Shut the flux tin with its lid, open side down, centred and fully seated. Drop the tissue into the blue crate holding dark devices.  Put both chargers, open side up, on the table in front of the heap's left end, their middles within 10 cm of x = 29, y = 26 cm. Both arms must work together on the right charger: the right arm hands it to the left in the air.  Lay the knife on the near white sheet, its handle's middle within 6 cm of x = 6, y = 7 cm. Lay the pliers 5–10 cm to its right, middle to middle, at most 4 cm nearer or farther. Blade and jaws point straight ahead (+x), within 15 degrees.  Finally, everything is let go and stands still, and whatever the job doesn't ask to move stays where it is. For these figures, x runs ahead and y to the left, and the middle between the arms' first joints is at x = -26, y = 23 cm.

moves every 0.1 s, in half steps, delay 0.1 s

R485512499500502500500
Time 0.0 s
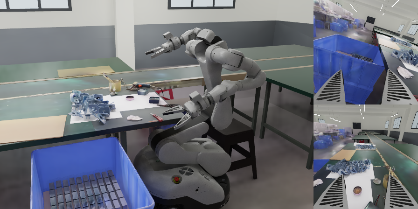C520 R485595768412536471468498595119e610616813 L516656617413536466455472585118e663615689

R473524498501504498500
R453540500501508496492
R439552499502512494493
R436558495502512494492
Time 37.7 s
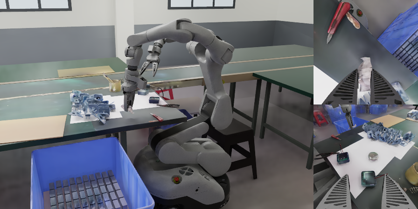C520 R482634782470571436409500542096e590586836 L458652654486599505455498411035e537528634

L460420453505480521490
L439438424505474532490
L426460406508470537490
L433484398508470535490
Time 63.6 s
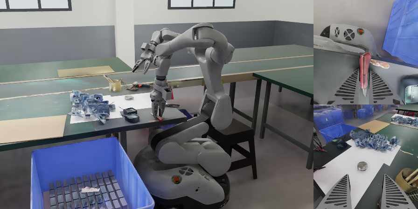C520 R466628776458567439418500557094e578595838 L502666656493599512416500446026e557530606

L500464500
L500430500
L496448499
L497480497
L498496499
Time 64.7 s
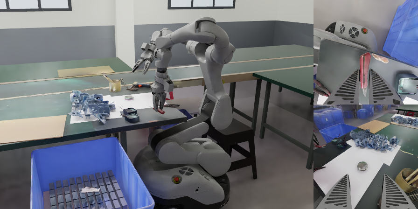C520 R466628776458567439418500557094e578595838 L502655661492599512426502433026e558523612

L475498561497464503490
L472500564497462503490
L472500571497458503490
L473500573497456503490
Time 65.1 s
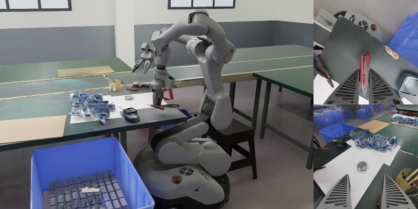C520 R466628776458567439418500557094e578595838 L500655673490599509445502417026e553518624

L472500577497454503490
L471502579497452503490e472496577
L470502581497452503490e471504572
L477504581497452501490
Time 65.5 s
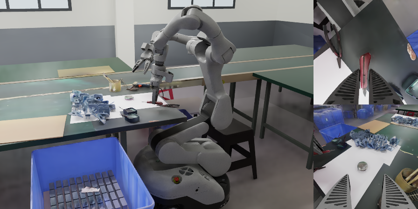C520 R466628776458567439418500557094e578595838 L496655690487599505477502403026e548514641

L477506581497454501490
L477508581497454503490
L477516575497456503490
L479524567496458500490e464538557
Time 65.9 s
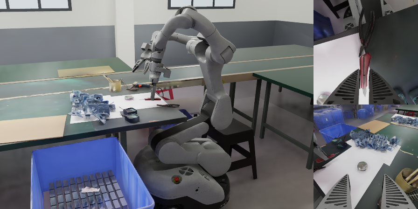C520 R466628776458567439418500557094e578595838 L492655707486599500511501401026e544516656

L486540550498470499490e458546538
L493556536500480500490
L498546516498490499490
L500530506
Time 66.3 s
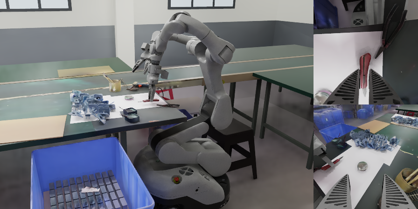C520 R466628776458567439418500557094e578595838 L490662717486599496529500404026e538523664

L500518500e481520487
L498512499e482518480
L499508497500498500520
L501504498500500500520
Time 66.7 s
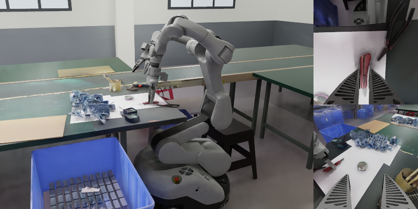C520 R466628776458567439418500557094e578595838 L489666717487599496531500405027e535527664

L499500497500500500517
hold
hold
hold
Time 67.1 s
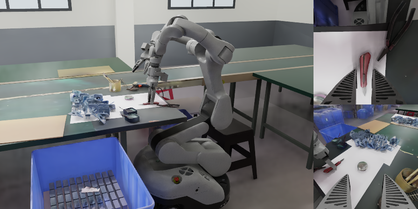C520 R466628776458567439418500557094e578595838 L489666717487599496531500405043e535527663

hold
hold
L505480498500504500500
L511458498500506500500
L529442490499514502505
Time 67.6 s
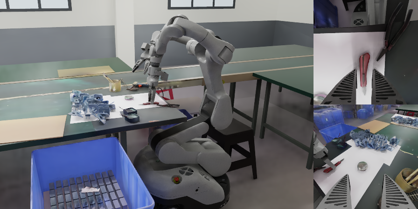C520 R466628776458567439418500557094e578595838 L490664717487599496529500404043e536525662

L549436482499520502505
L577458471500528500514e537460439
L596482465500532500512e533470433
L609498464500534500517
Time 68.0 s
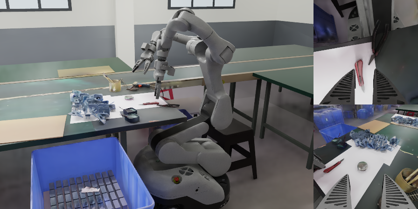C520 R466628776458567439418500557094e578595838 L503654713486599498513500401054e542517654

L606500467500534500512
L575516476500524500508
L543532486500514500500e492508486
L519530494e483516494
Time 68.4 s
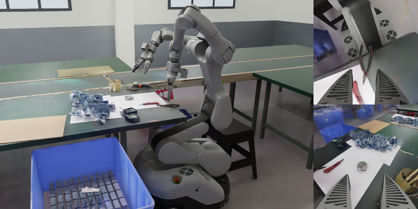C520 R466628776458567439418500557094e578595838 L520656708486599501493500400068e548513646

L509522499
L500512500
L500506500
hold
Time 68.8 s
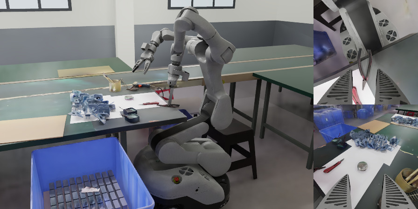C520 R466628776458567439418500557094e578595838 L522660707486599501491499400068e545515646

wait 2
L500506500
L500510500
L502512501
L502514501
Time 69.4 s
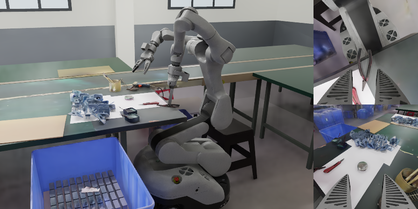C520 R466628776458567439418500557094e578595838 L522661707486599501492500400068e545516647

L500514500
L500514500
L502514501
L502512501
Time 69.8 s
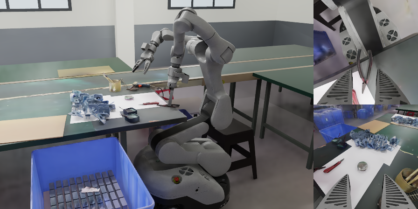C520 R466628776458567439418500557094e578595838 L522664707486599501492500400068e543517648

L500512500
L500512500
L500510500
L500506500e494506493
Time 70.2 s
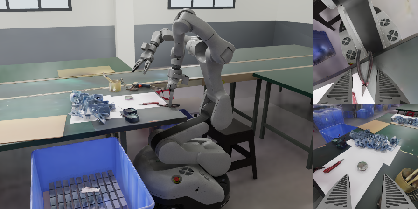C520 R466628776458567439418500557094e578595838 L522666707486599501492500400068e542518648

Le496506492
hold
L500502500
hold
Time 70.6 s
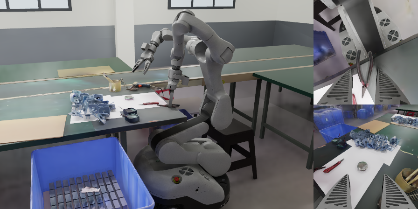C520 R466628776458567439418500557094e578595838 L522667707486599501492500400068e541519648

hold
hold
L500502500
L500504500
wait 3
L500502500
L500504500
hold
L500500500
hold
L500498500
L500496500
L502496501
L503496499
L503498499500500500460
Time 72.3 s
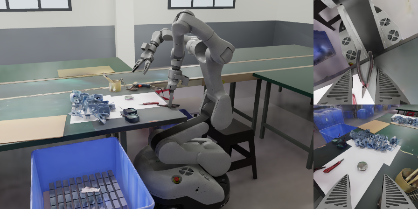C520 R466628776458567439418500557094e578595838 L522667707486599501492500400068e541519648

L503498499500500500460
L502498501500500500469
L500498500500500500481
L500500500500500500481
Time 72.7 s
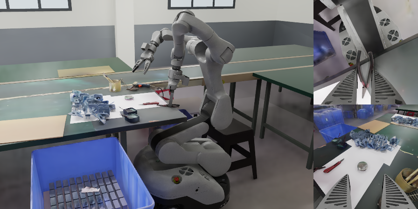C520 R466628776458567439418500557094e578595838 L522667707486599501491500400040e541519648

L500500500500500500481
L500464500
L500430500
L498448499
L496482499
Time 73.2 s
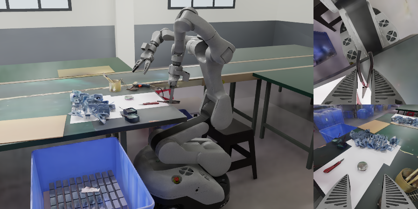C520 R466628776458567439418500557094e578595838 L522658707486599501491500400040e545516645

Le496506494
Le494506493
hold
hold
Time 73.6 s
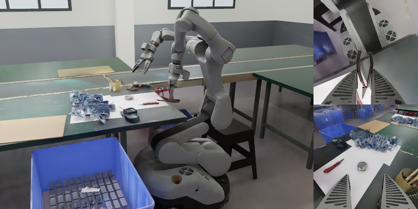C520 R466628776458567439418500557094e578595838 L523658707486599501491500400040e545516644

hold
L483498513500494500490
L466498524500488500490
L438496547500476500490
L416496567500466500490
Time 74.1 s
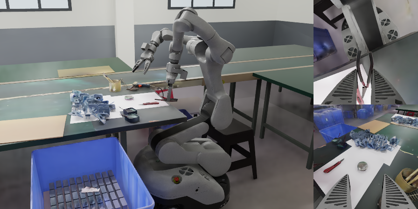C520 R466628776458567439418500557094e578595838 L515657712486599500500500400040e542518649

L403496577500464500490e454546568
L403498577501464498490e456552573
L410506576501464498490
L415512573501468498490
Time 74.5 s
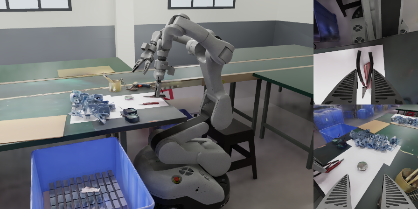C520 R466628776458567439418500557094e578595838 L495656726486599496526500403040e535526661

L444536554501480498490
L468558535501488498490
L487550517499494497490
L494532511
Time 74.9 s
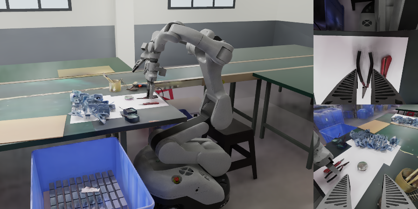C520 R466628776458567439418500557094e578595838 L487664734487599495536499407040e531535672

L499518504
L499512502
L498506499499500502521
L496504499499500502521
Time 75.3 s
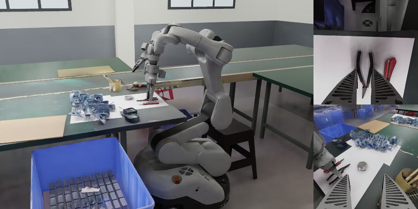C520 R466628776458567439418500557094e578595838 L487666735488599494536499407040e530537674

L496502499499500502518
hold
hold
hold
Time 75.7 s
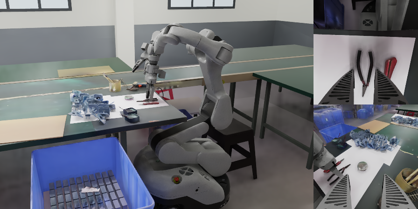C520 R466628776458567439418500557094e578595838 L486666735487599494536499407058e530537673

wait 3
L500468500
L500436500
L508404484
L514386467
L511406466
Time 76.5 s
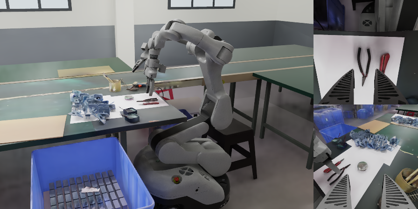C520 R466628776458567439418500557094e578595838 L487653733486599494536499407058e533531670

L508434473
L509468486
L506488496e515484501
L508498501e511490506
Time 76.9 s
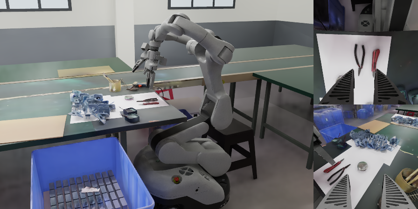C520 R466628776458567439418500557094e578595838 L488641728486599494536499407058e537524664

L504498501
L503498503
L505500504
L504500501
hold
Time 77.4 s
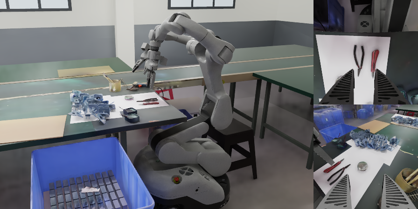C520 R466628776458567439418500557094e578595838 L488641728486599494536499407058e538523665

hold
hold
hold
hold
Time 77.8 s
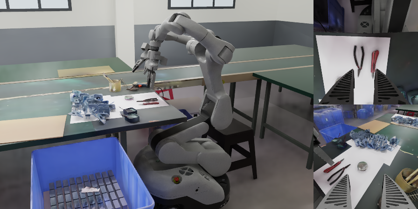C520 R466628776458567439418500557094e578595838 L489641728487599494536499407058e538523665

hold
hold
hold
hold
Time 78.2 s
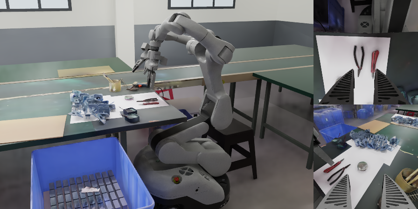C520 R466628776458567439418500557094e578595838 L489641728487599494536499407058e538523665

hold
hold
hold
hold
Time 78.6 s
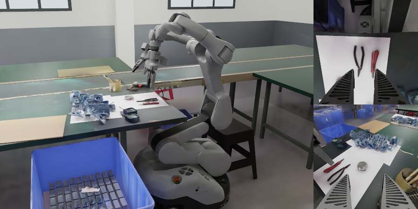C520 R466628776458567439418501557094e578595838 L489641728487599494536499407058e538523665

done
